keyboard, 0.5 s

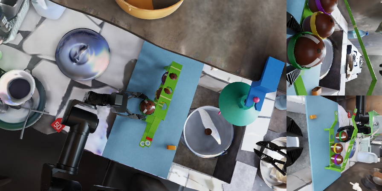R 533 925 -63, -76 50 41, 46 -4 89, 19. L 143 1096 95, 94 31 -12, -13 2 -99, 60. Camera 1380, 12 98 13, 99 -12 0

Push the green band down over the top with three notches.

R> x19 L> d18 s6 x41
